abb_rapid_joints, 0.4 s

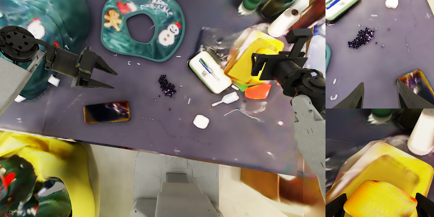R joints 7 -29 14 111 -42 -42 -25, 549 -248 81, 76 4 -65, 5 -100 0, 79. L joints 10 55 -27 -98 14 1 77, 451 226 123, -16 -75 -64, -98 21 0, 40. Camera 313 63 583, 12 3 -99, 2 -100 -3
T_ROB_R: MoveAbsJ [7.4,-29.4,14.3,110.7,-42.2,-42.1,-25.1], vmax, fine, tool0;
T_ROB_R: g_MoveTo 79.0;
T_ROB_L: MoveAbsJ [10.0,55.0,-26.8,-98.2,13.9,1.3,76.9], vmax, fine, tool0;
T_ROB_L: g_MoveTo 39.6;

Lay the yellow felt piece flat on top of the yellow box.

T_ROB_R: MoveAbsJ [1.4,-31.2,16.6,105.4,-45.3,-40.6,-25.2], vmax, fine, tool0;
T_ROB_R: g_MoveTo 69.9;
